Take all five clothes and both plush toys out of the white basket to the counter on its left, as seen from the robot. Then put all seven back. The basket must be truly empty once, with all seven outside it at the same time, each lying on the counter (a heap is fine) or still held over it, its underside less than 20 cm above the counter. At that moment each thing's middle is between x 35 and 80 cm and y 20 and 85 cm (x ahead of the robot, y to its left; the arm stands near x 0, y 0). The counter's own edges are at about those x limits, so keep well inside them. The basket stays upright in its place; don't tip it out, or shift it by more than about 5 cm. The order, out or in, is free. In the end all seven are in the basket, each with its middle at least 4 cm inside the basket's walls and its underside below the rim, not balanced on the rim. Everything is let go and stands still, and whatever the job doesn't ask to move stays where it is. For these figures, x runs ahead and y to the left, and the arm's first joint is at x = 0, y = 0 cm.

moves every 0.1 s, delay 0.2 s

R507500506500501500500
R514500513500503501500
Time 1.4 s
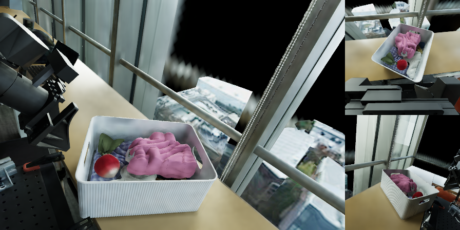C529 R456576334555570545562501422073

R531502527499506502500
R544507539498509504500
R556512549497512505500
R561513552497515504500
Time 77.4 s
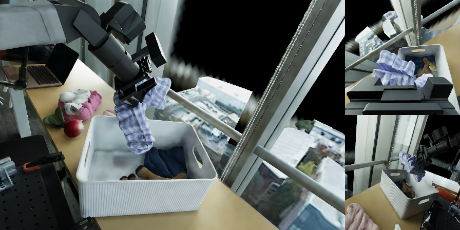C529 R491561371559566547534533412044

R500506499
R500504499
R499502499
R499502499
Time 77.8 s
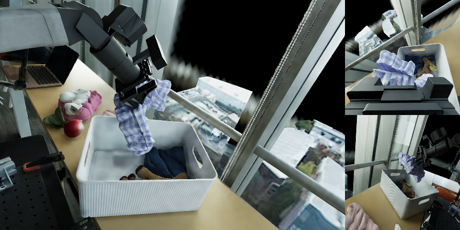C529 R491563371558567547534532412044

R499502499
R495497506500497499490
R490492513501495497490
R480482526502489493490
R470473540504484488490
R456466555505478484490
R448459564507475482490
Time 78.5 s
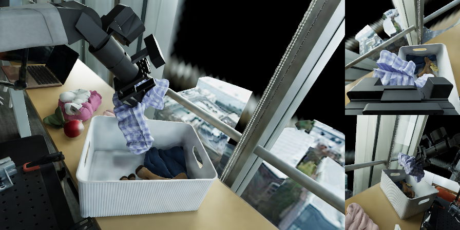C529 R487563376556566549540531414044

R442462564507473482490
R439464561507473482490
R441472560506474483490
R442482561506474484490
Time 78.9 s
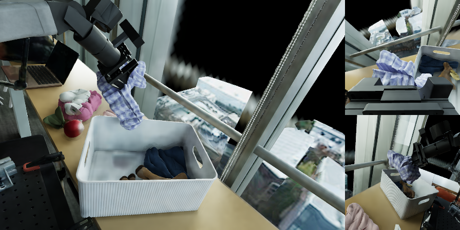C529 R468559397548560565565525429044

R450501561503476485490
R459520564501477486490
R472545562498480488490
R481559559495482490490
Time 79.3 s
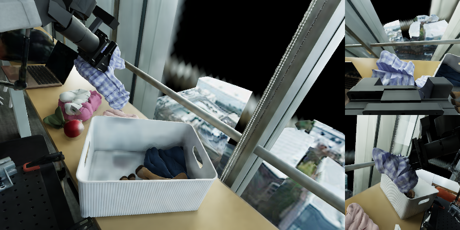C529 R449559415536554576584516449044

R488563553496485490490
R490561550497486490490
R491553544500488492490
R492547539502489493490
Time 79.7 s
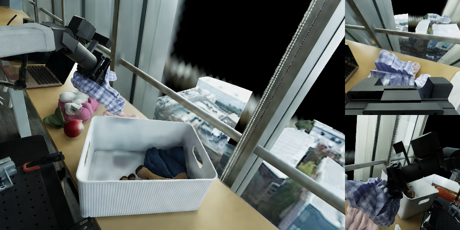C529 R443585429527561574592506461044

R496541532502492495490
R499540526502494497490
R500540521502496498490
R500539519502496499490
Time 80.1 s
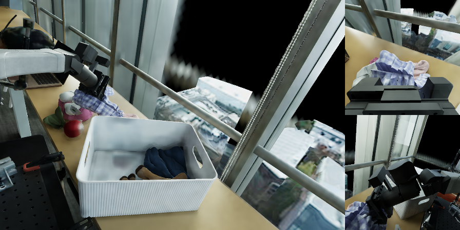C529 R441603436524565572595501467044

R499529516503497499490
R497526512503497499490
R496519508502497500531
R495516504501497500531
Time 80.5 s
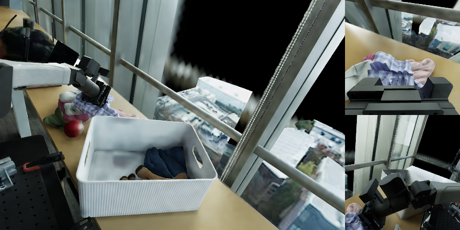C529 R442614440524564573595500468044

R494515502500497500529
R494516501499497501510
R494515499498497501507
R494514499498498501507
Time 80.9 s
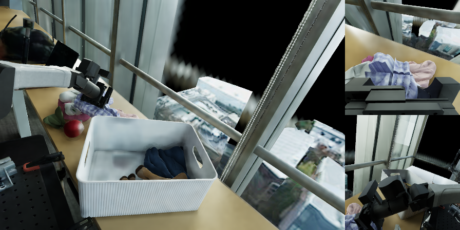C529 R443615442524562575595500469067

R494514499497498501507
R494513497497498501507
R495512497497498501507
R495512497497498500507
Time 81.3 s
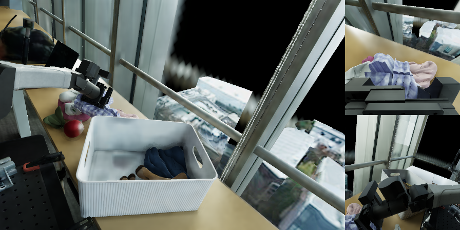C529 R442616442524561576595501469067

R495510496496499501507
R496509496497499501506
R496508497497499501506
R496508497497499501506
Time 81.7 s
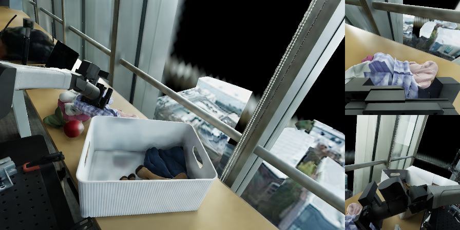C529 R442616442523561576595501470067

R496507497497500501506
R496507497497500501506
R497506497497500501506
R497506497497500501506
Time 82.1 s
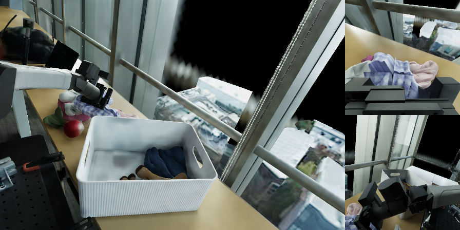C529 R442617442523561576596500470067

R497505498498500501506
R498504499499500500506
R498502500499500500506
R498502500499500500506
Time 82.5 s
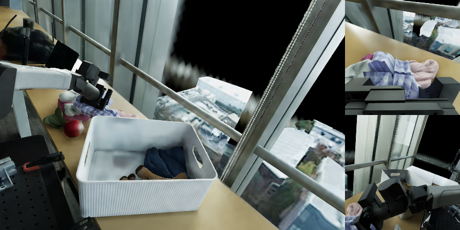C529 R442618441523562575596500470067

R499501500500500500506
R499500501500500500506
R499500501500500500506
R499490498500500500506
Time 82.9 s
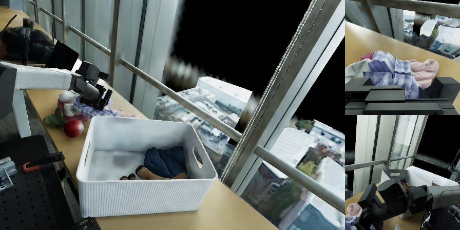C529 R442618441523563574596500471067

R498480496500500500506
R498458490500501500506
R497435484501501500506
R509411475504505499506
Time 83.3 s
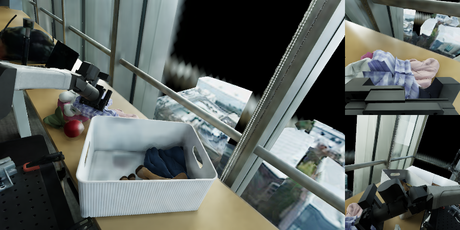C529 R441619440522565572596501471067

R522386469509510497505
R541367465516516495500
R560355462522522492500
R578362455523528492500
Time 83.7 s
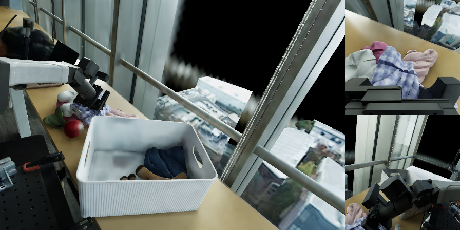C529 R438613430519575563595501470072

R591380444520533492500
R595409436515536494500
R591430431512536495500
R586439430511536495500
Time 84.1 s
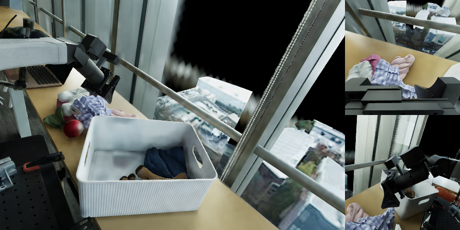C529 R455591419533570564589501453072

R583439429512535494500
R582438428513536492500
R583436427514536489500
R580443431514535488500
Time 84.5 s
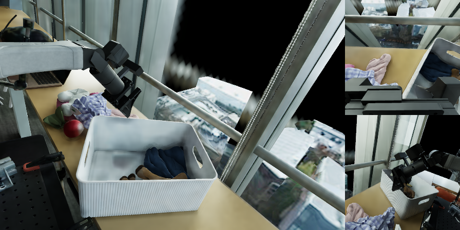C529 R481591396549574546569500427072

R575450436513534488500
R559466451511529489500
R546481466509524491500
R534498480509520491500
